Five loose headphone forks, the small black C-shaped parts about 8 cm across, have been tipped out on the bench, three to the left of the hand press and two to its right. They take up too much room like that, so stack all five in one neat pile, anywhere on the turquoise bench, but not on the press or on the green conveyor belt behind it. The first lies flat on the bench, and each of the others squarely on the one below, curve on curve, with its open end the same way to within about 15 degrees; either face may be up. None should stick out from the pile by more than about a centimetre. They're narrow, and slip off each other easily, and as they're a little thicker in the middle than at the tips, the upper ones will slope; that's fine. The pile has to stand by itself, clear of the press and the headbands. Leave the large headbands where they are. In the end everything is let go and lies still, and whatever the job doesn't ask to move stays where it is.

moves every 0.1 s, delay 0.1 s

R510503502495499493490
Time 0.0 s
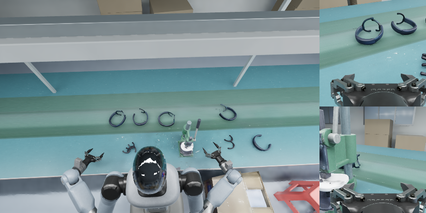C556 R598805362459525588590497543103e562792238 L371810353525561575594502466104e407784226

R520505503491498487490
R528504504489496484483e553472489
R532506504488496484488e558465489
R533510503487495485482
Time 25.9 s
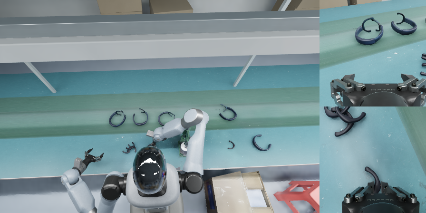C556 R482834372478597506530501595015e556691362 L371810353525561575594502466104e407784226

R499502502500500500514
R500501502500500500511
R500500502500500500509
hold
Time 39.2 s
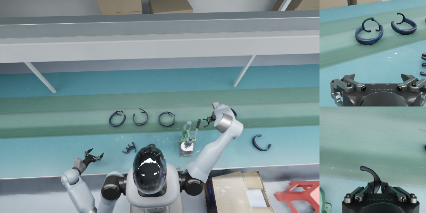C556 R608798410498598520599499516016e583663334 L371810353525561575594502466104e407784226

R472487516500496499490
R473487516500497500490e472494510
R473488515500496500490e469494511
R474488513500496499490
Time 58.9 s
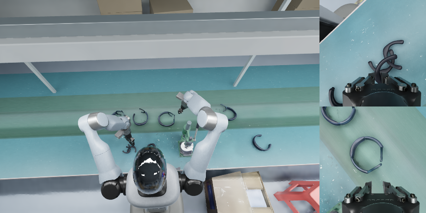C556 R543778423487598518560494580025e563654336 L441821364514597479417523551015e412668343

L518499502502483504490
L516500503502482504490
L516500503502482504490e500498499
L517500502503482503490e491501498
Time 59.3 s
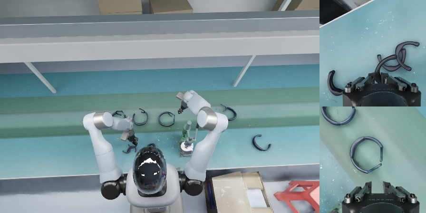C556 R543778423487598518560494580025e563654336 L447821365513598486406517530015e418666343

L520500502503482502490
L519501500502483502490
L518501503503483502490e488506500
L516500503503482502490e476510500
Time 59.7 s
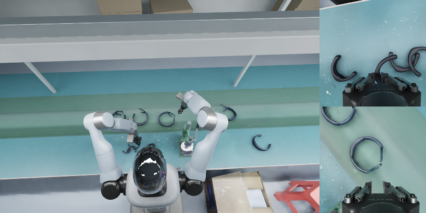C556 R543778423487598518560494580025e563654336 L455822367511599495401511501015e417666343

L518500500502481500490
L517500501502482500490
L513501501503483501490e487510502
L508501500502491500490e481512501
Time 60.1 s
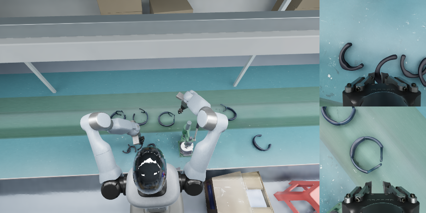C556 R543778423487598518560494580025e563654336 L460822369510599502404510474015e412669344

L510500497501490499490
L509499502502486500490
L508499500501490499490e490508501
L506500500502490499490e486510500
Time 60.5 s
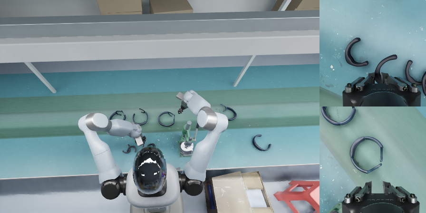C556 R543778423487598518560494580025e563654336 L463823368510599505409511461015e408672344

L507500501502487499490
L508500498501489499490
L506500501502487499490
L507500501503484499490
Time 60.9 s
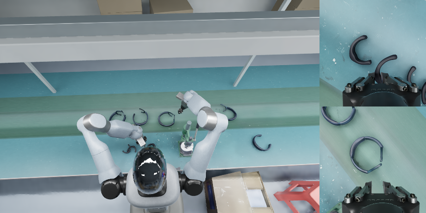C556 R543778423487598518560494580025e563654336 L464823369509599510419513443015e404675345

L506499500502490499490e490509501
L504499499501497499490e491507499
L502499501
L503499500
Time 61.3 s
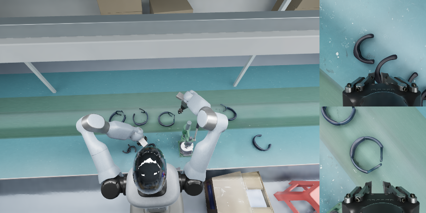C556 R543778423487598518560494580025e563654336 L465823369509599513425515436015e402677345

L502499501
L502499501
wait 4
L513501500
L526502501
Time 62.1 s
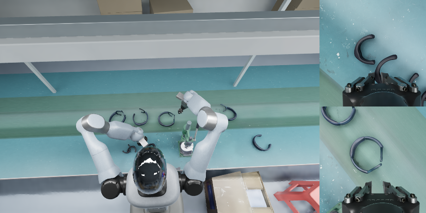C556 R543778423487598518560494580025e563654336 L466823369509599513425515436015e403678346

L533503502
L529503503500501500490e513515514
L518502502e504513509
L515503502
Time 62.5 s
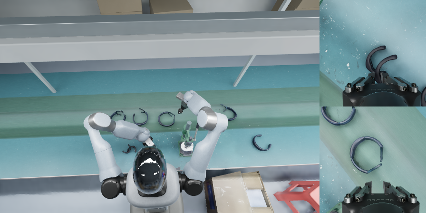C556 R543778423487598518560494580025e563654336 L478824368510599513424515437015e409681351

L516503502
L516503501
L512503502
L506502502e498510504
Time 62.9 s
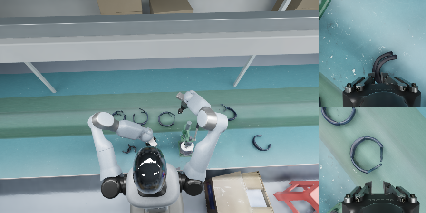C556 R543778423487598518560494580025e563654336 L484825368510599513424516437015e412684353

L503504502e495512503
L501506502
L501507501
L501506502
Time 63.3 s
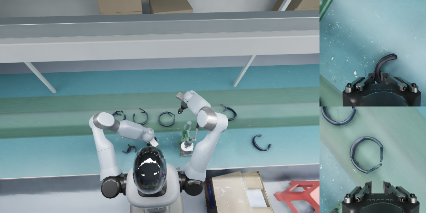C556 R543778423487598518560494580025e563654336 L486826368510599513424515437015e412688354

L500505502
L499505502
L499506501
L498506501e496509502
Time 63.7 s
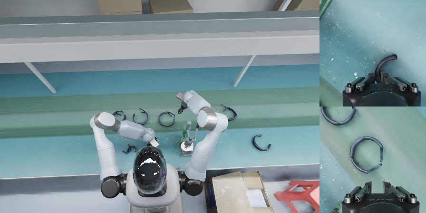C556 R543778423487598518560494580025e563654336 L486828368510599513424516437015e413689355

L498503502500500500514e495508501
L499501501499500500512
L500500501500500500510
hold
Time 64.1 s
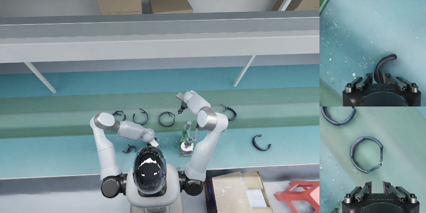C556 R543778423487598518560494580025e563654336 L486829369510599512424515437025e412691356

hold
hold
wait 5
L499490499
L498480499
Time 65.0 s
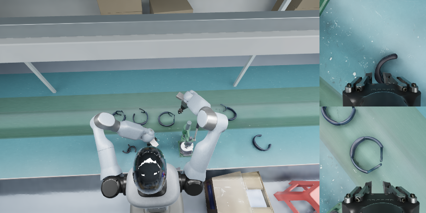C556 R543778423487598518560494580025e563654336 L485828368509599512424515437025e411689355

L487479497500506502500
L476485493500511503500
L467495492500513504500e482487486
L465500491500513504500e481492487
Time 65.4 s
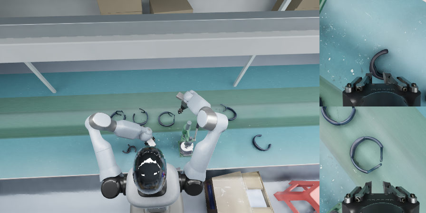C556 R543778423487598518560494580025e563654336 L479822367508599512417514446025e408684351

L465503490500512504500
L465502490500512504500
L465502490499513504496
L465502491499513504500
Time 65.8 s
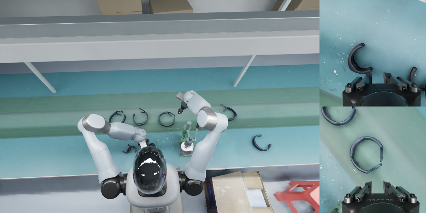C556 R543778423487598518560494580025e563654336 L464823364505599511406508466025e401680346

L466502492500512504495
L466502491500512504500e484495487
L466502490499513504500e482497486
L466503490498512504500
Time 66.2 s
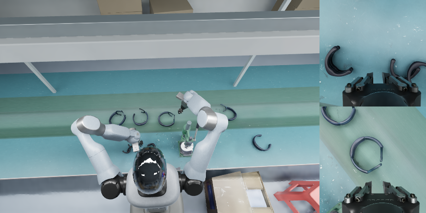C556 R543778423487598518560494580025e563654336 L450824361501599511401503484021e396677341

L479501494499507502500
L482501495499506502500
L480501495499508502500
L479501495499508502500
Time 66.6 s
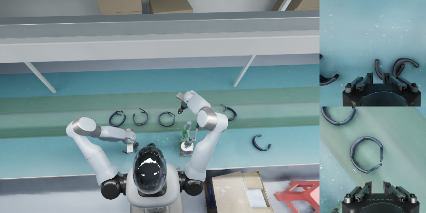C556 R543778423487598518560494580025e563654336 L443825360499600509400500495021e392675338

L483501495499507502500
L487501496499507502500
L489500497499506502500
L491500498500505501500
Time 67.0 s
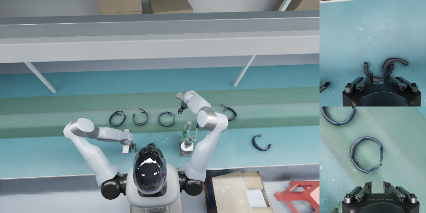C556 R543778423487598518560494580025e563654336 L437825358497600509400497506021e391674336

L494500498e495501496
L495500497499503501500
L494500498499505502500
L493500499499505502500
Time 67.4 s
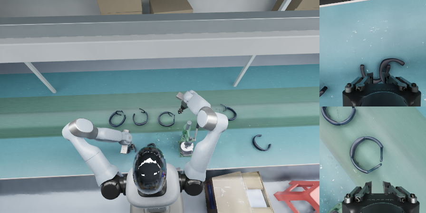C556 R543778423487598518560494580025e563654336 L434826357496600508401495513021e390674335

L493500499499505501500
L493500500500505501500
L495500501
L497500500
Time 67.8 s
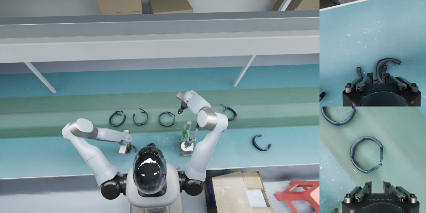C556 R543778423487598518560494580025e563654336 L432826357496600508402494519021e390673335

hold
hold
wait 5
L500507501
L500512503500500499500
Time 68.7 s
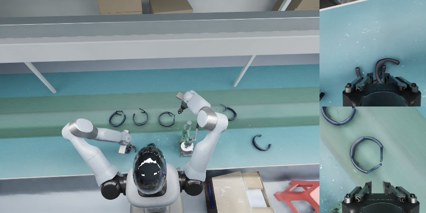C556 R543778423487598518560494580025e563654336 L432826357496600508402494519021e390674335

L500513503
L499511504
L499509503
L500508504
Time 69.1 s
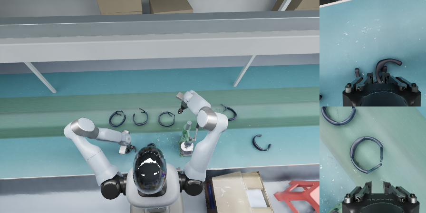C556 R543778423487598518560494580025e563654336 L432831358497600508402495519021e390677338

L500507504500501500500
L500505503
L500504502
L501505502
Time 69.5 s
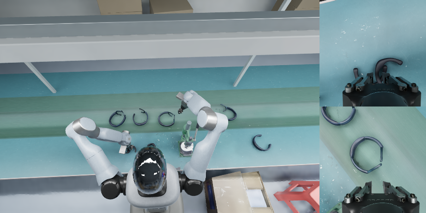C556 R543778423487598518560494580025e563654336 L431833359497600508402495520021e391679339

L501506502
L501504503e497505501
L501501502500500499480e497503499
L501500502500499499480
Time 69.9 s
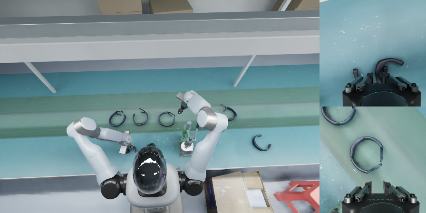C556 R543778423487598518560494580025e563654336 L432834359497600507402496520013e391680340

L499500502500500500487
L499500502500500500491
L499500501500500500491
L500500501500500500491
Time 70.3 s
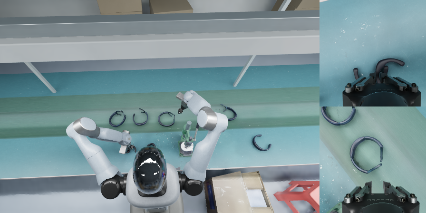C556 R543778423487598518560494580025e563654336 L432834359497600507402496520010e390680339

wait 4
L500490500
L500480500
L507476500501491498491
L512479500502484495491
L517486502502482494491
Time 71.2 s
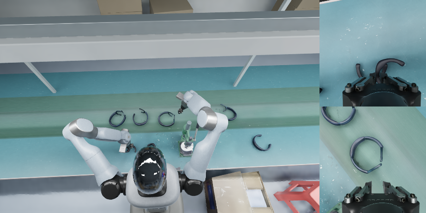C556 R543778423487598518560494580025e563654336 L434826360500600508400499508010e388676335

L518492502501482494491
L519496501501482493491e486511494
L518498500500482493491e484514494
L518498499499482493491
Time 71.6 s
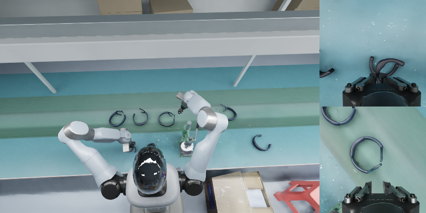C556 R543778423487598518560494580025e563654336 L441824361506599510402508481010e383678332

L519498502499482493491
L518498501499482493491
L518498501499482494491
L519497501498482493491
